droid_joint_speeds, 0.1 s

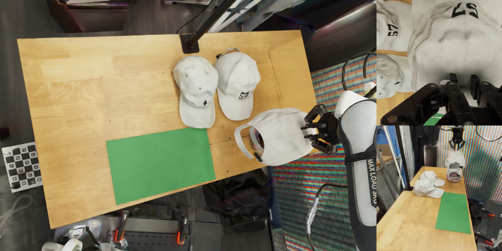R joints -29 9 4 -97 -2 105 -139, 549 -264 342, -1 -2 -100, -91 -41 2, 17. Camera 383 292 886, 19 -35 -92, 15 -91 38

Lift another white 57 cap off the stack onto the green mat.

[0.07, -0.25, 0.08, -0.38, 0.02, 0.12, 0.15, 1.00]
